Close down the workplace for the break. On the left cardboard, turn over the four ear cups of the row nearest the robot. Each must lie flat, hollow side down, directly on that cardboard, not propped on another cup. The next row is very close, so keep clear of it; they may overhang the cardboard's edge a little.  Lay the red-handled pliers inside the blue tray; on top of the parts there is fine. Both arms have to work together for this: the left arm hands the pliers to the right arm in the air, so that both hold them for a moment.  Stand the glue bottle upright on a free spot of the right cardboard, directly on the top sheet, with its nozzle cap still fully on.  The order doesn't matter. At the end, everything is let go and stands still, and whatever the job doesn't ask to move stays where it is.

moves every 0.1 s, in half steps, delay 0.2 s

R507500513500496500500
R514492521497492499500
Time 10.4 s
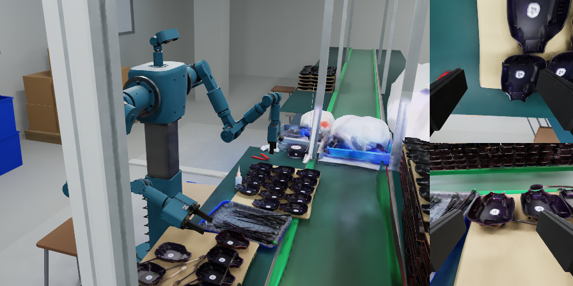C520 R492691569588536468465503407072e354675616 L578693766499600502469502405072e528667788

R526494544498484501500e498500441
R535494564499478503500e505500418
R544496582496470501500
R552494598496466501500
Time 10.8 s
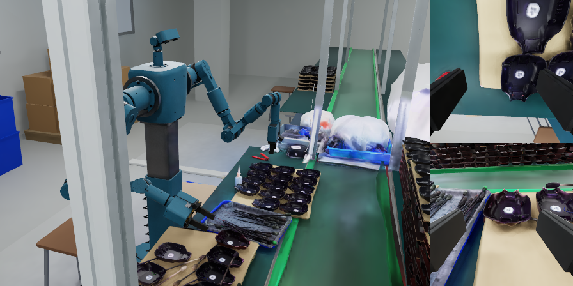C520 R497693582590538481478503403072e356676607 L578693766499600502469502405072e528667788

R553494602496466501500
R555492601496466501500e566510400
R553494600496466501500e576506397
R548496600494464500500
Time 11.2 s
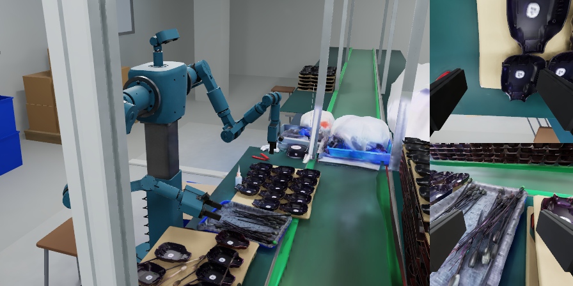C520 R507693602592540501500503400072e364677594 L578693766499600502469502405072e528667788

R539498605496468501500
R531498604497470499500
R524500608497472499494e572506470
R515504607497474499494e569504478
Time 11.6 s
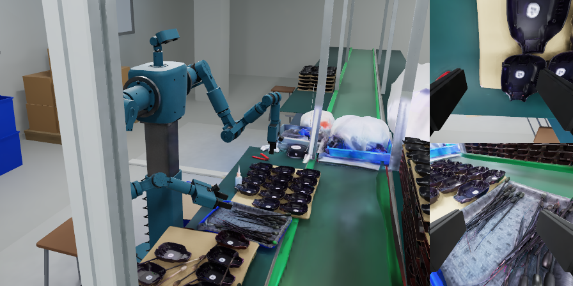C520 R514694626588541523524502403072e379679581 L578693766499600502469502405072e528667788

R512504610499474498494
R512506610499474498500
R512504610499474498495
R512504612497474499500e587502499
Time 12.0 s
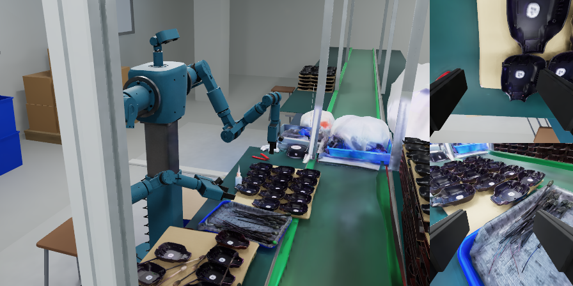C520 R516698653581542542545502411063e395681579 L578693766499600502469502405072e528667788

R512504612497474499495e593498499
R512504612499474496500
R512502610499474496495
R510504613497474499500e600490518
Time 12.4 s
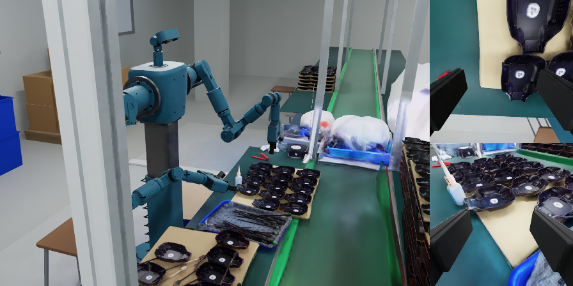C520 R518700678571543556562501421057e412681582 L578693766499600502469502405072e528667788

R511502598499478498500e595484515
R511502579499482498500
R508502552497486499500
R508496533499490498500
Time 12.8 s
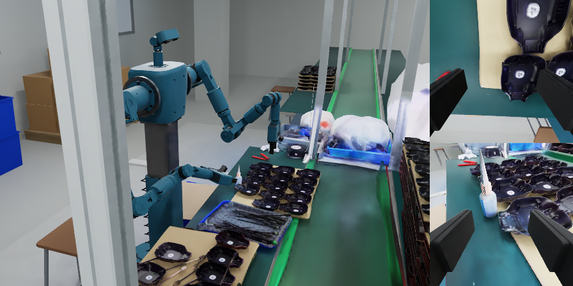C520 R519702697562543566572502431055e425680586 L578693766499600502469502405072e528667788

R508494512
R506494500
R505496496
R505496496
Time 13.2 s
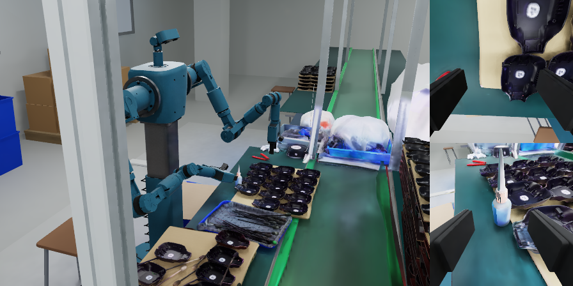C520 R519702702559543568575502434055e431679588 L578693766499600502469502405072e528667788

R505496496
R505496496
R501496497
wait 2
R506504506
R513510512
R524516525
